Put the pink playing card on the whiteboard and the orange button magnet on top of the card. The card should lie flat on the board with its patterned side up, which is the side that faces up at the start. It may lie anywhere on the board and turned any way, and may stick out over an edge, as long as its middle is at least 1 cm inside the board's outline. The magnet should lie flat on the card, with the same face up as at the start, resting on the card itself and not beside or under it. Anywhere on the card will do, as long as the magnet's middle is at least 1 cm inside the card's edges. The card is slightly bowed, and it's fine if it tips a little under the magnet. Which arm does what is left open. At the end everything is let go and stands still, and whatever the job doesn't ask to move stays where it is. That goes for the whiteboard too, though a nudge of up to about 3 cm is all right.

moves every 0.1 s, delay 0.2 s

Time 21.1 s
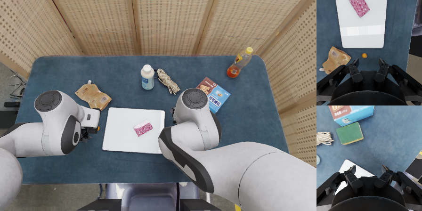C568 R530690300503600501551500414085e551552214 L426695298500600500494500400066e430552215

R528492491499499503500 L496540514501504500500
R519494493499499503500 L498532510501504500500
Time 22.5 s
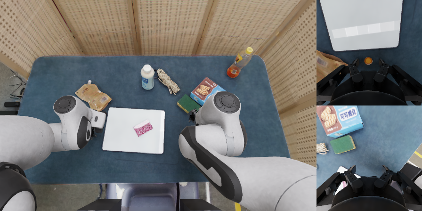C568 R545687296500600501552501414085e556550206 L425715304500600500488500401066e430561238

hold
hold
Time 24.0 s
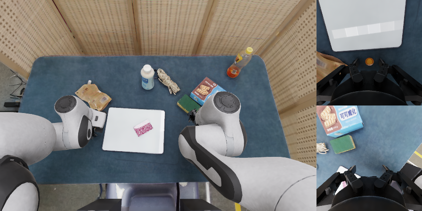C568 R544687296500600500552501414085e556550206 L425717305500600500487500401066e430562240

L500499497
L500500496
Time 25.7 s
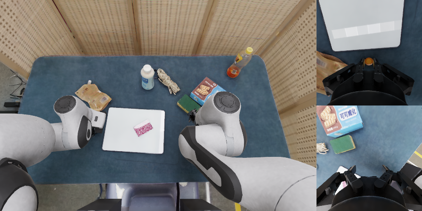C568 R545687296500600500552501414085e556550206 L425716304500600500487500401027e430562239

hold
hold
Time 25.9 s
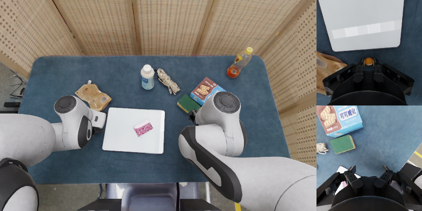C568 R545687296500600500552500414085e556550206 L425716304500600500487500401027e430562239

hold
L500496501
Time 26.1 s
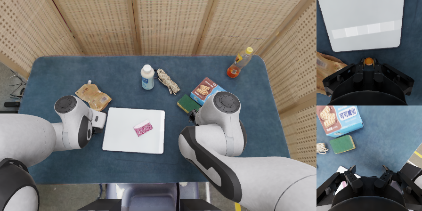C568 R545687296500600500552500414085e556550206 L425716304500600500487500401027e431562239

L501490501
L509480501
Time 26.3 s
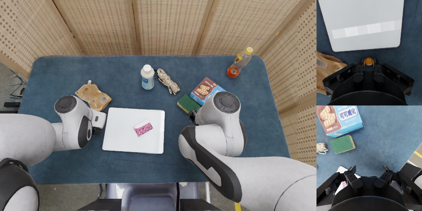C568 R545687296500600500552500414085e556550206 L425716304500600500487500401027e431562239

L517470501
L536467501500505499490
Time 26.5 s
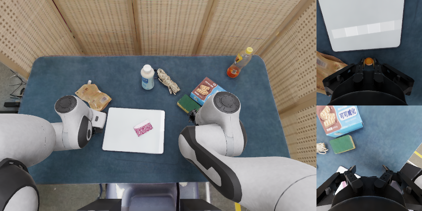C568 R545687296500600500552500414085e556550206 L425716304500600500487500401027e431561238

L552468501500510499490
L564477499500515499490
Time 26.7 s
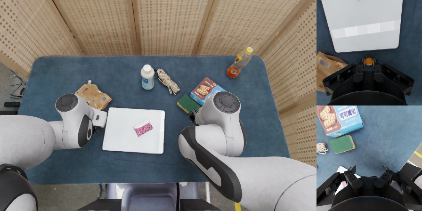C568 R545687296500600500552500414085e556550206 L427713304499600500487500401027e432560236

L570487498500518500490
L570495498500520500490
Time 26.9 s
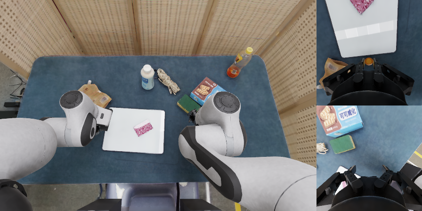C568 R545687296500600500552500414085e556550206 L435708305500600500482500402027e433558233

L568499499499522500490
L567500501499524500490
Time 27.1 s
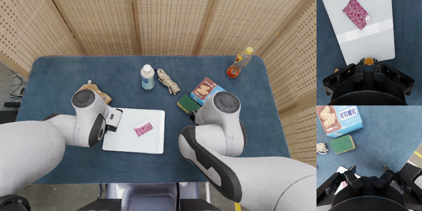C568 R545687296500600500552500414085e556550206 L445706305500600500472500404027e436557230

L567501504499525500490
L563504506499526499490
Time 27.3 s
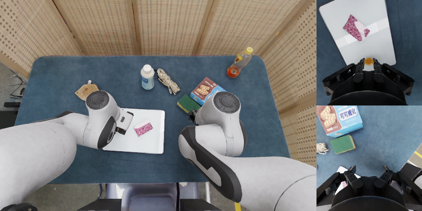C568 R545687296500600500552501414085e556550206 L456706304500600500462500408027e439557230

L559509507499527499490
L548515508498528499490
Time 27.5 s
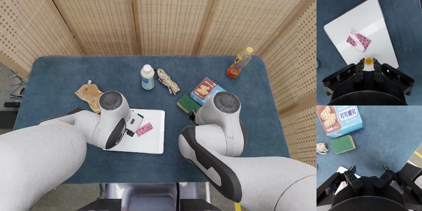C568 R545687296500600501552501414085e556550206 L466704303499600501451500413027e441557230

L539520508498527500490
L526524507498526500490
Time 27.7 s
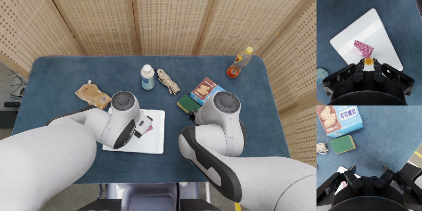C568 R545687296500600501552501414085e556550206 L475704303500600501440501420027e443558230

L517526507498525499490
L510524506498523499490
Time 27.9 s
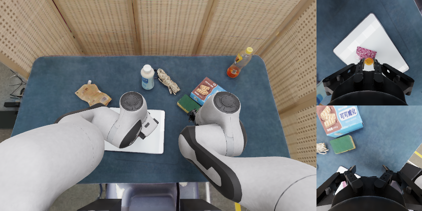C568 R545687296500600501552501414085e556550206 L480705304499600501431500428027e445559232

L507521507499521498490
L506517508500515498490
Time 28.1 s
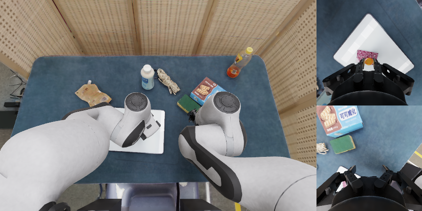C568 R544687296500600501552501414085e556550206 L482708304498600500423499436027e446561235

L506514508500510497490
L505511508500506497490
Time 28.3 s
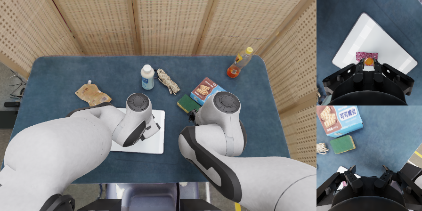C568 R544687296500600501551501414085e556550206 L482710303498600499418498444027e446562237

L505509508500504497490
L505508508501503497490
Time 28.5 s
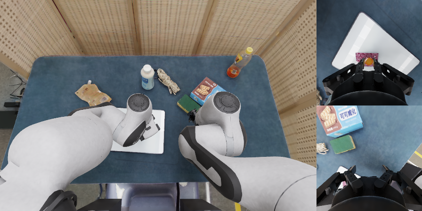C568 R544687296500600501551501414085e556550206 L482711303498600499416497446027e446562238

L505507507501503497490
L505507507501503497490
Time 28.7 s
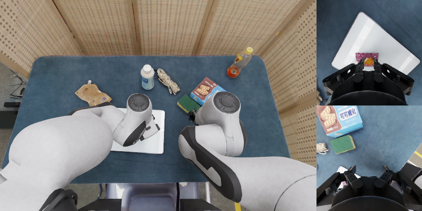C568 R544687296500600501551501414085e556550206 L482711304498600499415497447027e446563238

L504507506500503498490
L503506504
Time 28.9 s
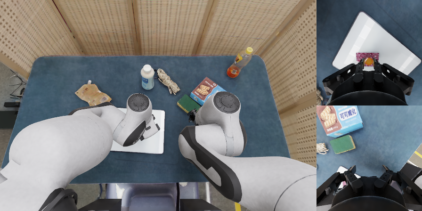C568 R544687296500600501551501414085e556550206 L483711304498600500415499448027e446563238

L502504503
L502502501
